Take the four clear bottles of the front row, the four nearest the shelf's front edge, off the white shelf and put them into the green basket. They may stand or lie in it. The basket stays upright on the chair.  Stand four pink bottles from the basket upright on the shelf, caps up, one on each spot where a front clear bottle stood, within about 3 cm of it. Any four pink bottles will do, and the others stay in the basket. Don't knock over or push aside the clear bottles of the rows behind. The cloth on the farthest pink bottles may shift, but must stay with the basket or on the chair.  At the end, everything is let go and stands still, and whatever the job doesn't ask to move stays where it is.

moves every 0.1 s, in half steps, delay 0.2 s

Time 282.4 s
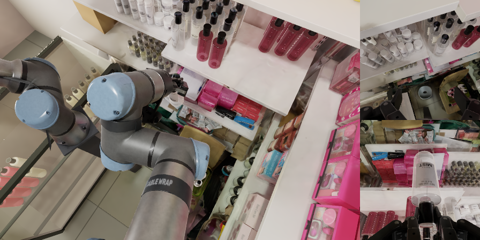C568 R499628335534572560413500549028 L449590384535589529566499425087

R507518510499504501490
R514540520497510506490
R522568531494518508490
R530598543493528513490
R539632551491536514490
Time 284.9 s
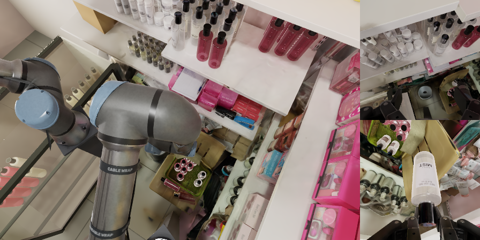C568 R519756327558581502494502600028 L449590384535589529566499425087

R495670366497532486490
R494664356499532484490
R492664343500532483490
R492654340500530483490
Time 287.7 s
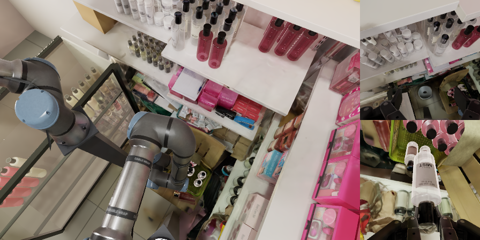C568 R522807284568572488518500598028 L449590384535589529566499425087

R520534492500490500490
R518536493500492500490
R518538493500492500490
R518542493500492500490
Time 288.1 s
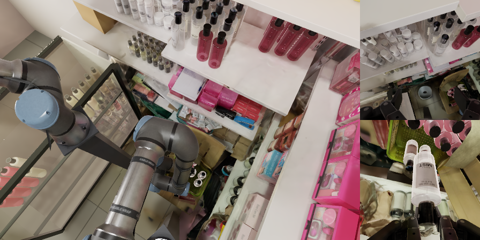C568 R525811282569572491513500599028 L449590384535589529566499425087

R514534495500494500490
R511536495
R509538497
R506542497501498501490
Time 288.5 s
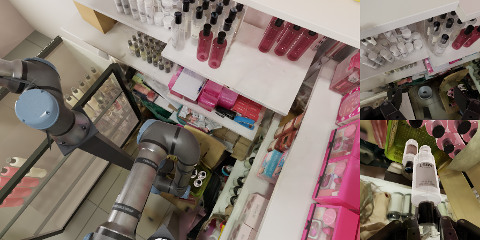C568 R526816282569572493510500599028 L449590384535589529566499425087

R504546499
R504548499
R503548500500498500490
R503550500
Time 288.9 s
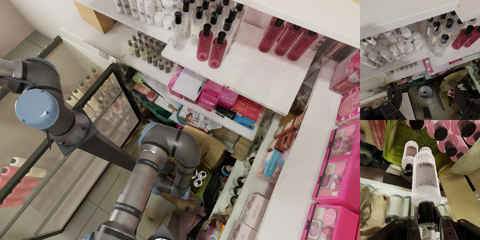C568 R527821281569572493509500600028 L449590384535589529566499425087

R504550499
R504540499
R504540499
R503540500
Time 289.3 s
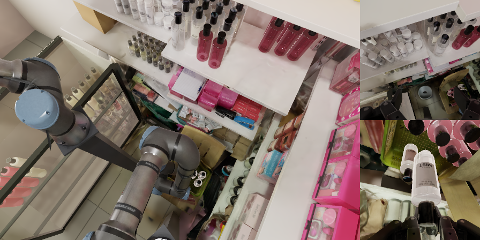C568 R527827281569572494508500600028 L449590384535589529566499425087

R501544499
R501546499
R501548499
R501548499
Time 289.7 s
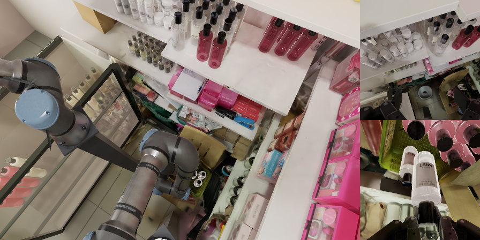C568 R527832281569572494508500600028 L449590384535589529566499425087

R501550499
R501550499
R501540499
R501540499
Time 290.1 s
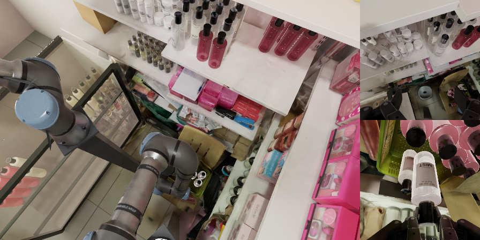C568 R527838281569572494508500600028 L449590384535589529566499425087

R503540500
R501544501
R501546501
R501548499
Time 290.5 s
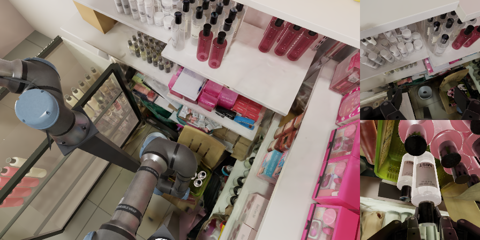C568 R527843281569572494508500600028 L449590384535589529566499425087

R501548499
R501548499
R501550499
R501540499
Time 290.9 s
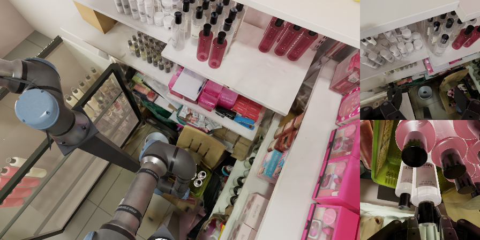C568 R527848281569572494508500600028 L449590384535589529566499425087

R501538499
R501536499
R501532501
R501530501
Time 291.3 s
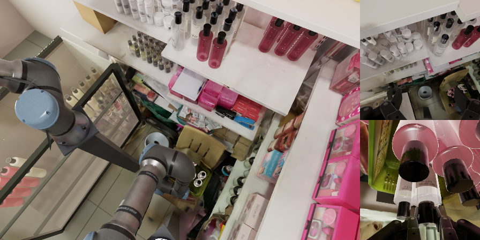C568 R527854281569572494508500600028 L449590384535589529566499425087

R501522501
R501516499
R501510499500500500516
R501506499500500500516
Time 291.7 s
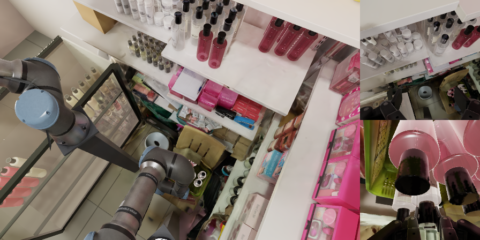C568 R527857281569572494508500600028 L449590384535589529566499425087

R501504499500500500516
R500502500500500500516
R500502500500500500515
hold
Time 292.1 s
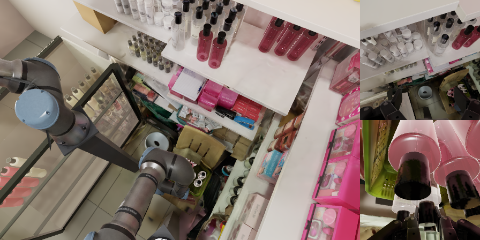C568 R527858281569572494508500600044 L449590384535589529566499425087

R493492501
R487482501
R479472501
R473464507
R470460507
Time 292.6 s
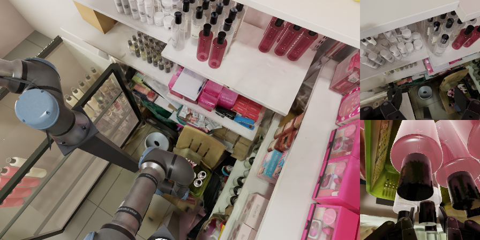C568 R527857281569572494508501600044 L449590384535589529566499425087

R473456507
R477454505
R480452505
R486460505
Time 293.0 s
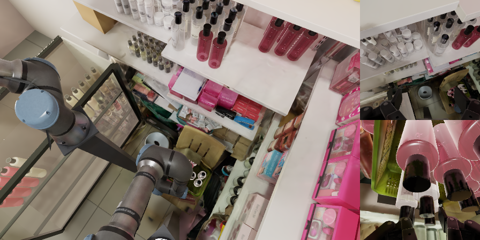C568 R523852281569572494508501600044 L449590384535589529566499425087

R490470507
R494480506
R497488506
R499492504
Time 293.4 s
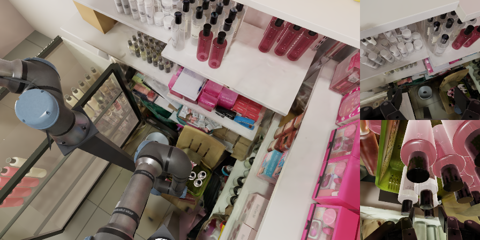C568 R522848281569572494508501600044 L449590384535589529566499425087

R499496504
R499496504
R499498504
hold
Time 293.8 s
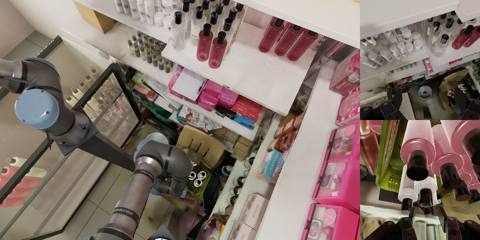C568 R522847281569572494508501600044 L449590384535589529566499425087

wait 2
R483502500500496500500
R439502498500484500500
R386500491500470500500
R343500479500458500500
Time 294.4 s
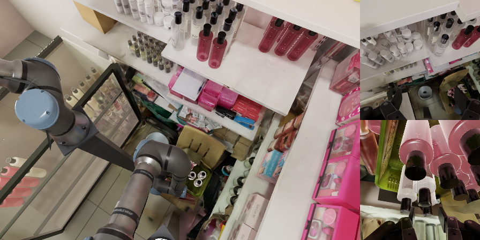C568 R520847282569572495507500600044 L449590384535589529566499425087

R327500468500452500500
R348500464500458500500
R393500467500470500500
R435500476500482500500
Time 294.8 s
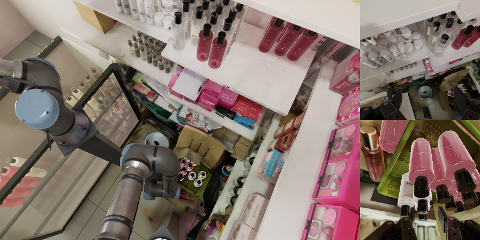C568 R502847281569572507490500600044 L449590384535589529566499425087

R468500484500490500500
R485502490
R494502491
R499502493
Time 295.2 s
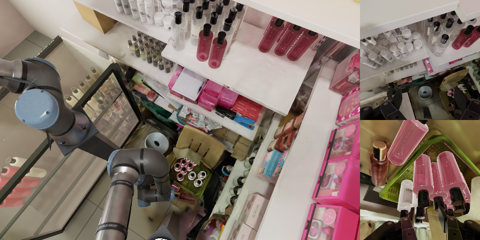C568 R494847279568572513483499598044 L449590384535589529566499425087

R500502494
R501502496
hold
hold
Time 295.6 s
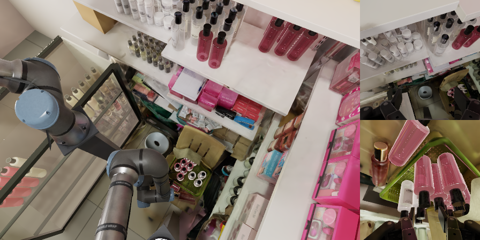C568 R494847278568572513482499598044 L449590384535589529566499425087

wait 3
R506506503
R513514504
R520522506
R525528506
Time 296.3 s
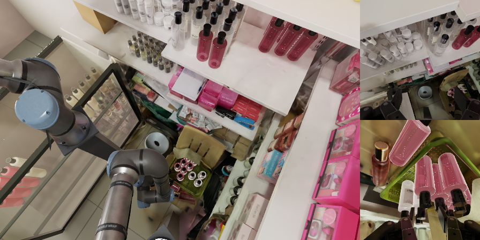C568 R494847278568572513482500598044 L449590384535589529566499425087

R530532505
R531534506
R532536505
R532536505
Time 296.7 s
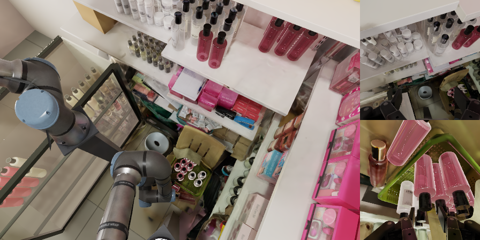C568 R498851279568572513482500598044 L449590384535589529566499425087

R532536505
R532536505
R524528505
R520522503
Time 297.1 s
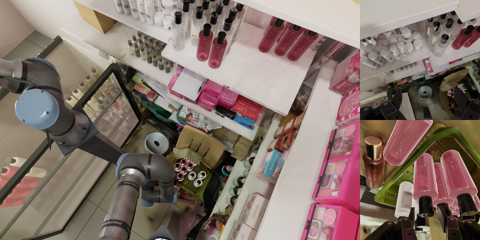C568 R502855279568572513482500598044 L449590384535589529566499425087

R517518503
R513514502
R510510502
R504508501500500500460
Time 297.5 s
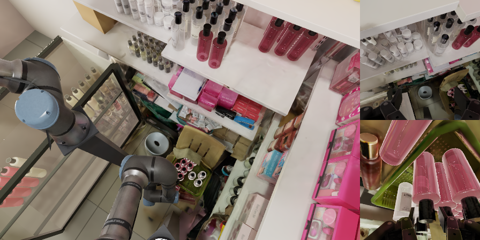C568 R504858280568572513482500598044 L449590384535589529566499425087

R503504500500500500460
R501502501500500500460
hold
R500500500499500501468
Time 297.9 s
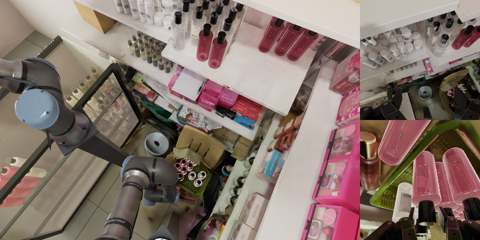C568 R505858280568572513482499598033 L449590384535589529566499425087

R500500500499500501472
R499488499499500501472
R499476499500500500472
R499464501
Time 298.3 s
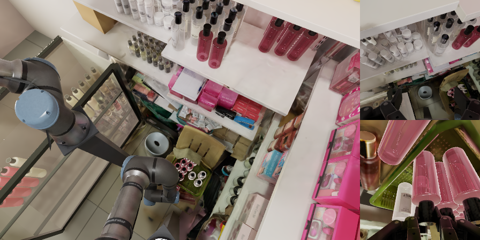C568 R505858280568572513482500598028 L449590384535589529566499425087

R500454506
R500450506
R500448506
R499448504
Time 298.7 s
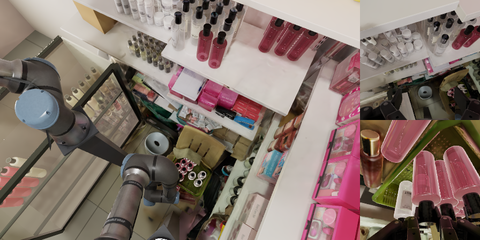C568 R505855279568572512482500598028 L449590384535589529566499425087

R499446504
R499456504
R499456504
R500456506
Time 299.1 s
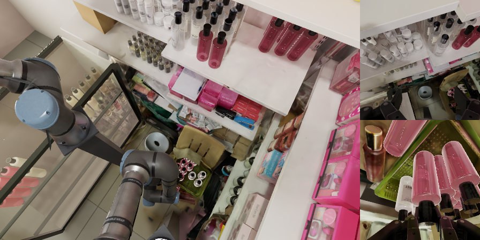C568 R505849279568572512482500598028 L449590384535589529566499425087

R501452504
R501450504
R500448503
R500452503
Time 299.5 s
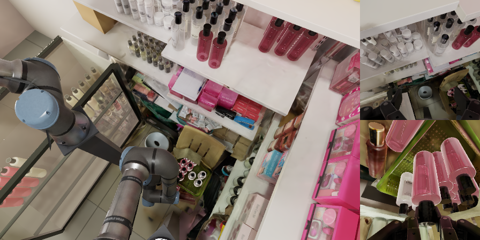C568 R505844279568572512482500598028 L449590384535589529566499425087

R501450504
R500450506
R500448506
R500448506
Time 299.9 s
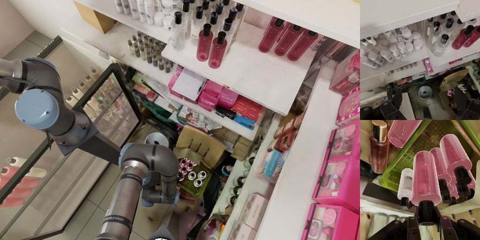C568 R505838279568572512482500598028 L449590384535589529566499425087

R500446503
R500446503
R500446503
R501446504
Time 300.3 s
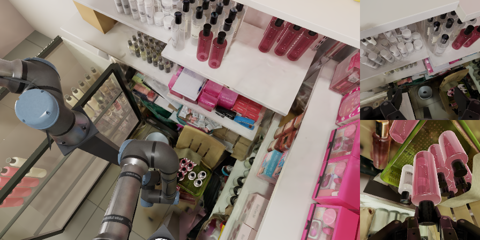C568 R505832279568572512482500598028 L449590384535589529566499425087

R500456506
R500456506
R501456504
R500454503
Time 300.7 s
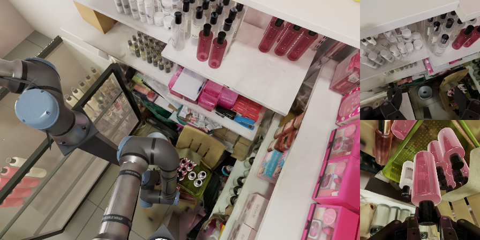C568 R505827279568572512482500598028 L449590384535589529566499425087

R500450503
R500448503
R500446503
R501446504
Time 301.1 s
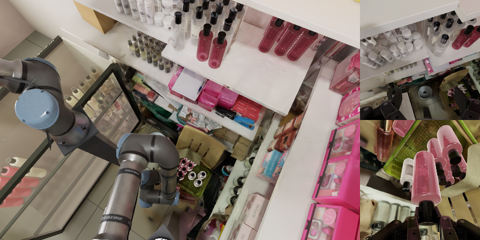C568 R505822279568572512482500598028 L449590384535589529566499425087

R500450506
R500462506
R501474504
R500484503
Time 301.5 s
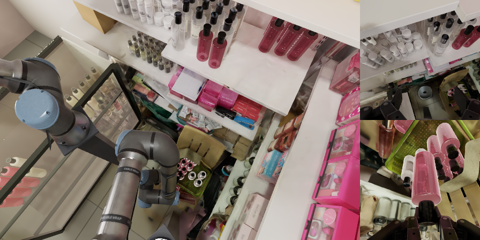C568 R505816279568572512482500598028 L449590384535589529566499425087

R500490503
R500494503
R500496503
R500496503
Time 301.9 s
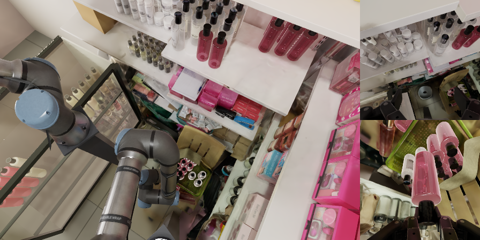C568 R505815279568572512482500598028 L449590384535589529566499425087

R500498503
hold
hold
hold
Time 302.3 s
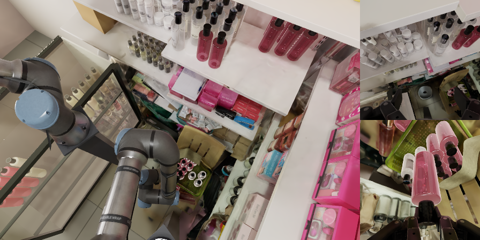C568 R505814280569572513482500598028 L449590384535589529566499425087

hold
R500498506
R500488523499498501490
R498472547499494501490
R496450576497492503490
R496426607497488506490
R492400636497486506490
R491372660497482506490
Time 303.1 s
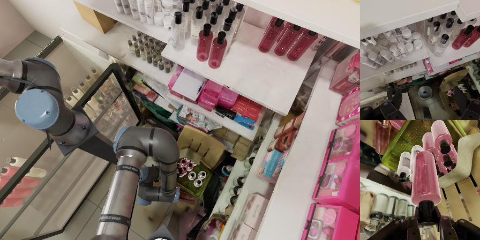C568 R505810286568572514480500598028 L449590384535589529566499425087

R490344677497478506490
R487314688497476506490
R491350646497480506490
R488328646497478506490
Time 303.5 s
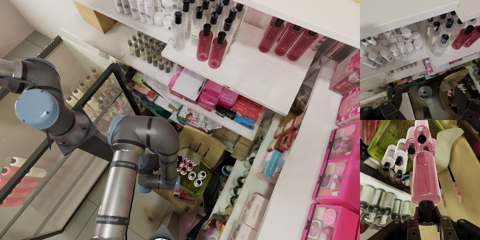C568 R504794306565574518473500596028 L449590384535589529566499425087

R484304644497476506490
R481264650497472506490
R486306617499476504490
R483282611499474504490
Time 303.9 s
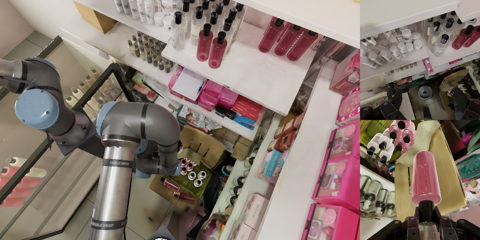C568 R502772325561576524464500593028 L449590384535589529566499425087

R477260600499472504490
R483306575500476503490
R478278569500474503490
R475256555500470503490
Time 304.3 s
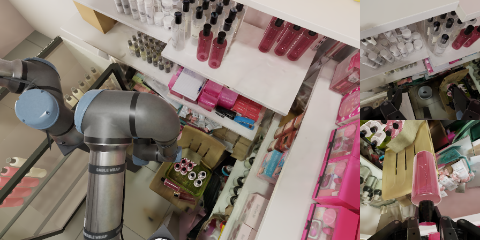C568 R500745339557577530453500588028 L449590384535589529566499425087

R480304539500476503490
R476278527501472501490
R472262511501470501490
R468238492501466499490
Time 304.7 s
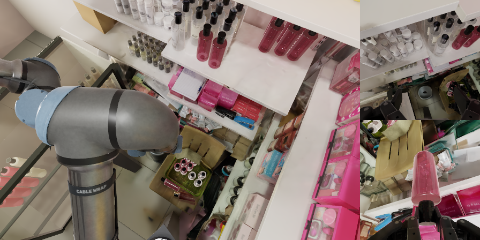C568 R497719345552577536444499583028 L449590384535589529566499425087

R473292487501472499490
R471290470501472499490
R467294454503470497490
R463286439503468497490
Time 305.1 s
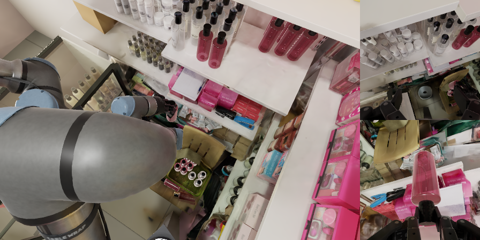C568 R493691345548576543434499575028 L449590384535589529566499425087

R462286423504466496490
R459300412504466496490
R460320405504468496490
R462344403503470494490
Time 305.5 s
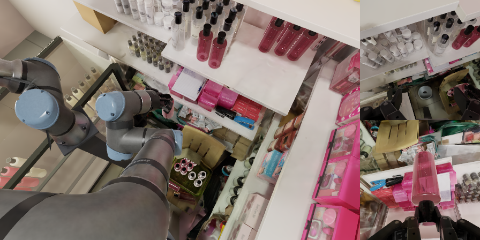C568 R489665338542575551425498566028 L449590384535589529566499425087

R467368406503472494490
R472392413503476494490
R474414425503480494490
R480436439503484497490
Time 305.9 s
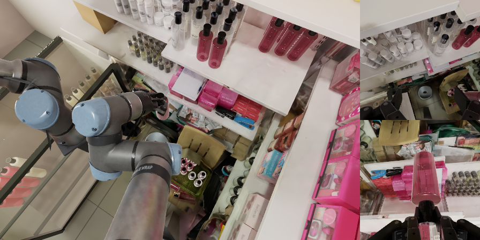C568 R484646327537573557417499556028 L449590384535589529566499425087

R487456455501488499490
R491474470501492499490
R495486483
R499496490
